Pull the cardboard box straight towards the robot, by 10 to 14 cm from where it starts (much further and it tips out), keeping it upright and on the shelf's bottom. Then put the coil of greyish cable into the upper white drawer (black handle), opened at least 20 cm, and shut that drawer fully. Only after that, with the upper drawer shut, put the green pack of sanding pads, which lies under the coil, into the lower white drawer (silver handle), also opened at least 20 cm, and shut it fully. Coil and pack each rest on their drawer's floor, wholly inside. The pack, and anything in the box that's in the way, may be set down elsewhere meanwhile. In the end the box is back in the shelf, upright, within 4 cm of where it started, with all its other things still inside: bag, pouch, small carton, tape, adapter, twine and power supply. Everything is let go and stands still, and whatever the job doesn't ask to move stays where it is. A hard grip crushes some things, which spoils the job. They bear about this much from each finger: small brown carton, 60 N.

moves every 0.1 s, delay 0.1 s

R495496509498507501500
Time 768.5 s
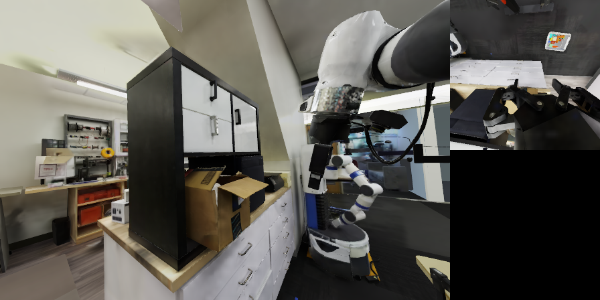C498 R556525341488595527437513424088e672433281

R491493518497514503500
R486489526495521504492
R481487531494524504492
R478487531493525504488
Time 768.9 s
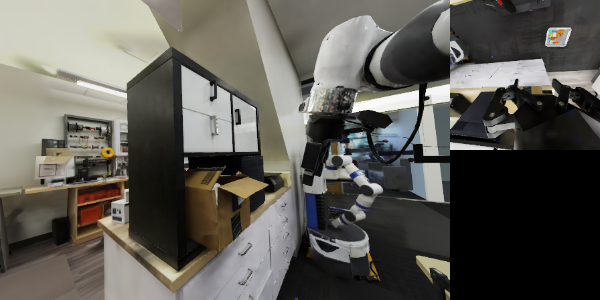C498 R555524346488595527427510432084e670433281

R476487530492526504500
R476487529492526504492
R476487528492526504500
R476487527492525504492
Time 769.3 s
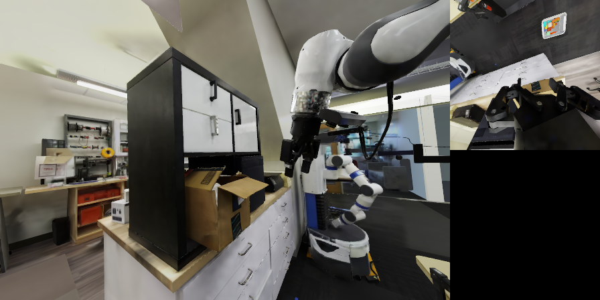C498 R551520356490596525412503452074e661430285

R477486527492525504495
R477486527492525505492
R477486527492526505500
R477486527492526505492
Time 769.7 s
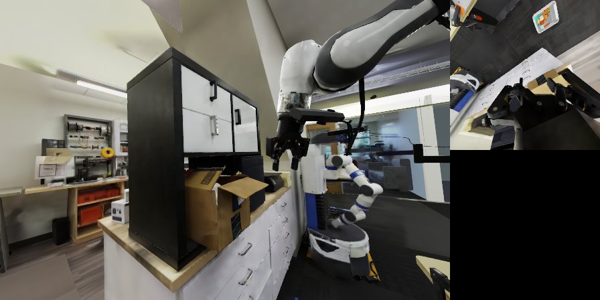C498 R547517364491597523404497472067e655429290

R476486527492526504495
R476485527492525505492
R476485528492525505500
R476485528491525505492
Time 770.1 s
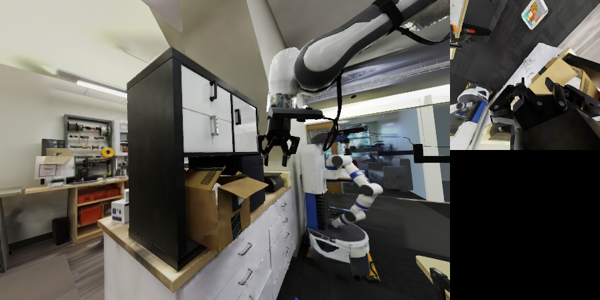C498 R542514374491598519400491500057e648428297

R476486528491525505495
R476485529491525505492
R476485529492526505500
R477486527492524505492
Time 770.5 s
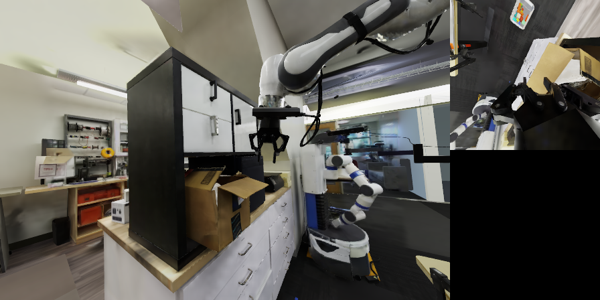C498 R538511381490598516403487522050e643429304

R479487524493521504495
R481488520493518504495
R486491513495513503500
R488491510495511502500
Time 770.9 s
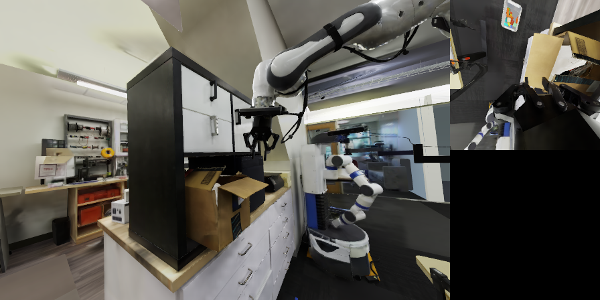C498 R533508390489598514412484545042e638430311

R490492508496510502500
R490491508496509502500
R490491509496509502500
R491492509496509502500
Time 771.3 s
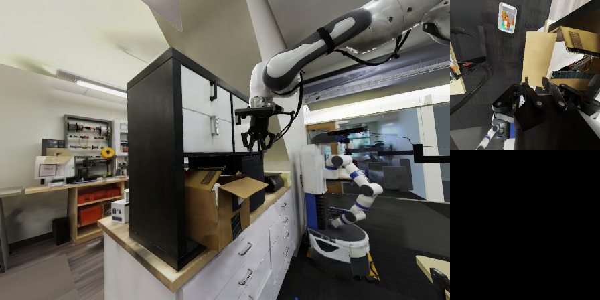C498 R531507392489599513416484552042e636431314

R491492510496509502500
R492493509496508502500
R493494506496506501500
R494495504497504501500
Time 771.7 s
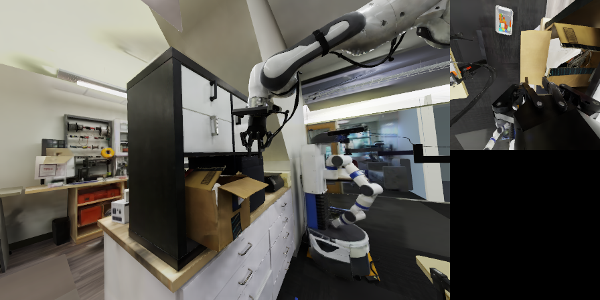C498 R529506395488599512420483558042e635431316

R495495502497503501500
R496495501497502501500
R496495501498502501500
R496495500498502501500
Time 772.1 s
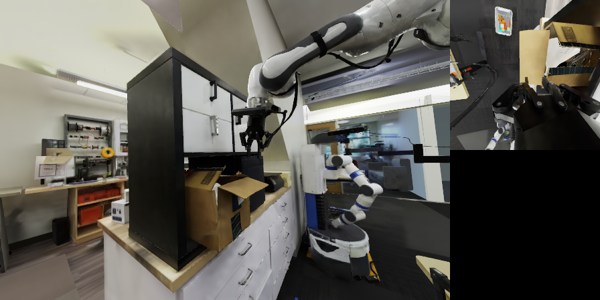C498 R529506395488599512421484559042e634432317

R497496501
R498497501
hold
hold
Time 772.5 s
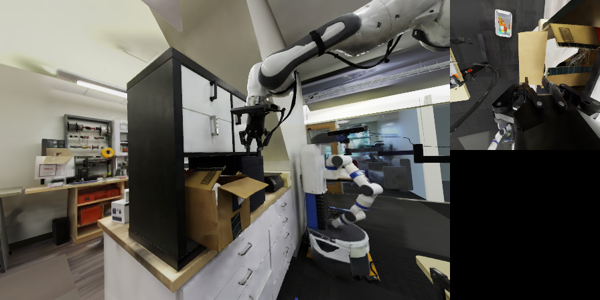C498 R528504395488599510422484561042e634432318

hold
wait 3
R488508500499500499500
R475516501498500498500
R472518501
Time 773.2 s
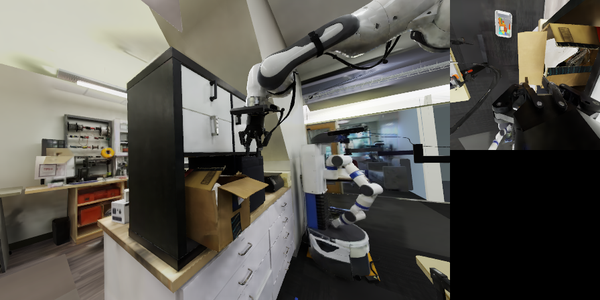C498 R527505396488599509422485561042e632433319

R464523503499499497500
R461525506500499496500
R467520507501499496500
R465521508501499496500
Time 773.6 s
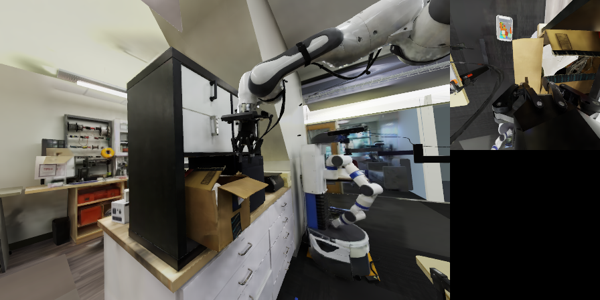C498 R518512395489599505422488562042e626436325

R463522509501499495500
R471516509502499496500
R478519508503499497500
R486522508503499498500
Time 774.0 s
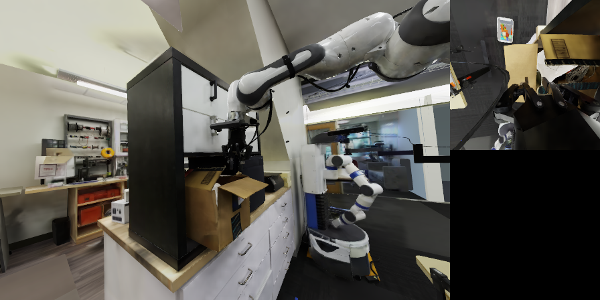C498 R509518395491600502422492562042e618442332

R493525507504499498500
R496526507504499498500
R496526506505499499500
R498525505505499499500
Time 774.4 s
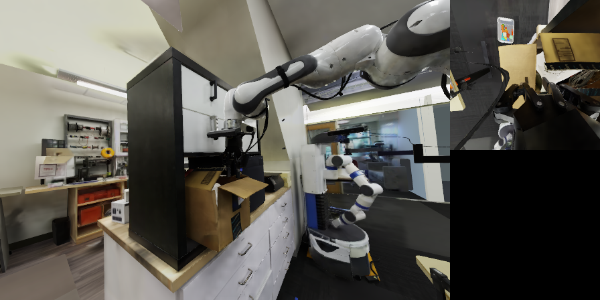C498 R507526396493600501422494562042e615445335

R499522504506499499500
R501515503506499499500
R502512503506499499500
R502511503506498499500
